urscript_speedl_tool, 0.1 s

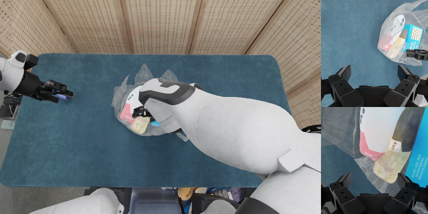R -71 766 245, -62 79 0, 79 62 -1, 85. L -353 614 274, 50 86 1, 86 -50 1, 85. Camera 861, 1 93 36, 100 -1 0

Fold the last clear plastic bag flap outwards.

speedl(in_tool([0.014, -0.036, -0.008, 0.02, 0.03, -0.02]), a=5) # right
rq_move(0) # right
speedl(in_tool([0.000, 0.000, 0.000, 0.00, 0.00, 0.00]), a=5) # left
rq_move(0) # left
